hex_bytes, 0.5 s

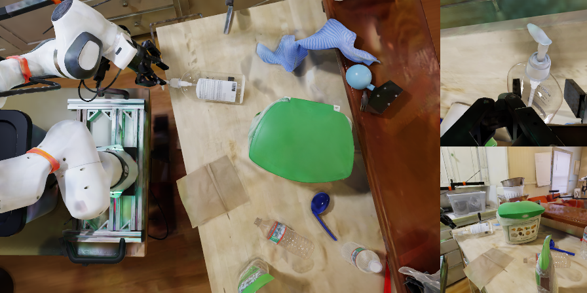R -174 1043 307, 56 80 -22, 9 21 97, 49. Camera 1139, 0 100 8, 100 0 0

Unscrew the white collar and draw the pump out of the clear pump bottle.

84682980A8027D67FE711
